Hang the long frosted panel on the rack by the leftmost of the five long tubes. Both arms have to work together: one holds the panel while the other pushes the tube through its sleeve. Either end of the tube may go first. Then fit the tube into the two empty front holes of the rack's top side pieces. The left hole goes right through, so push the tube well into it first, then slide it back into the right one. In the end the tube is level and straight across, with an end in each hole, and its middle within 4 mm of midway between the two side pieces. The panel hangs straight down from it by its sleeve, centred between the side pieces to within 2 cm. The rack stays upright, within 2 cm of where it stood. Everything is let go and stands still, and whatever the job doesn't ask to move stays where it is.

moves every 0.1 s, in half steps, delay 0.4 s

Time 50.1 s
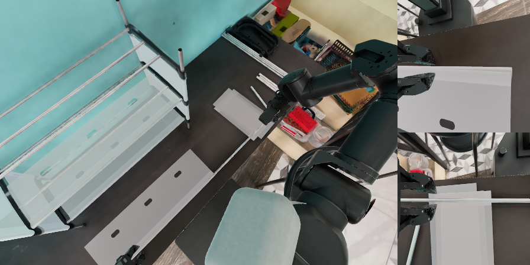C570 R594742356505600505430500571024e619601320 L441748206510595529431486571016e475662116

R520502517
R524502521
R524500521
R524500521
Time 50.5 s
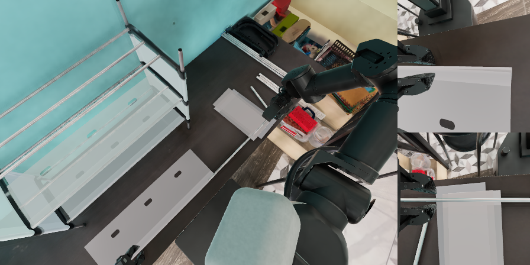C570 R598742360505600505430500571024e620602320 L441748206510595529431486571016e475662116

R523502520
R523502520
R518502513
R519502515
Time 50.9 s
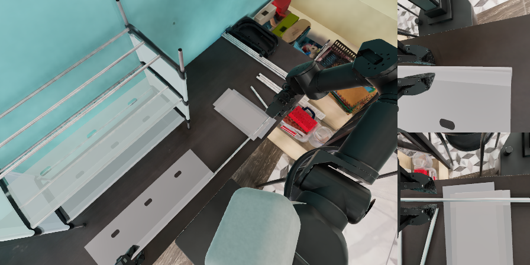C570 R602742364505600505430500571024e620603320 L441748206510595529431486571016e475662116

R521502516
R524502521
R524502521
R521502521
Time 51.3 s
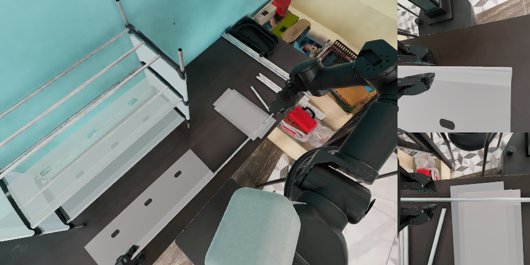C570 R606742368505600505430500571024e621605320 L441748206510595529431486571016e475662116

R520500521
R520500521
R517500516
R517502516
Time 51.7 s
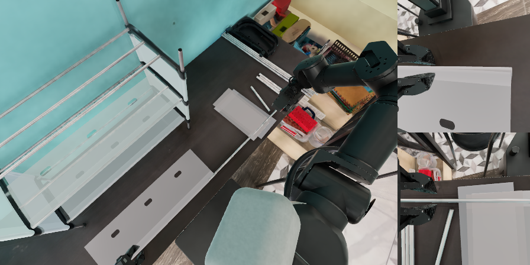C570 R610742372505600505430500571024e622607320 L441748206510595529431486571016e475662116

R518502518
R521500521
R521500523
R521502523
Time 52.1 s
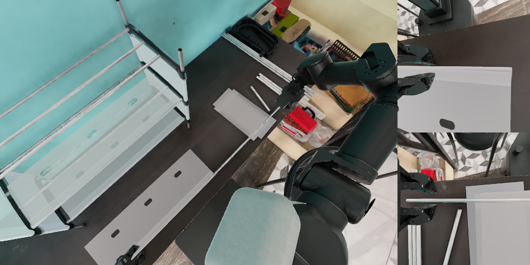C570 R614742375505600505430500572024e623610320 L441748206510595529431486571016e475662116

R520502521
R520500521
R515500517
R513500516
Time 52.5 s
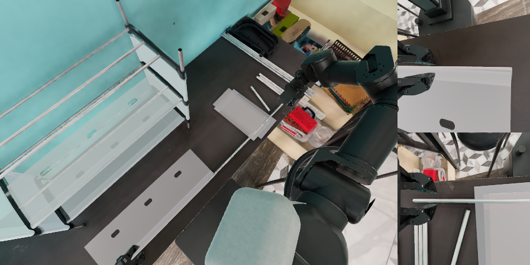C570 R618742379505600505430500571024e625614320 L441748206510595529431486571016e475662116

R512500514
R513500516
R512500514
R511500513
